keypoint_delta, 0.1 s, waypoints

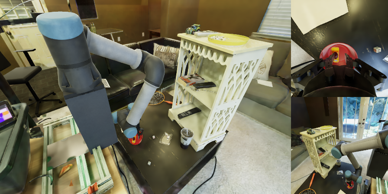R -102 870 662, 0 99 -14, 100 0 -1, 38. Camera 907, -2 58 81, 100 3 0

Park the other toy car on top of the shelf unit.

R489499498495501500504501500
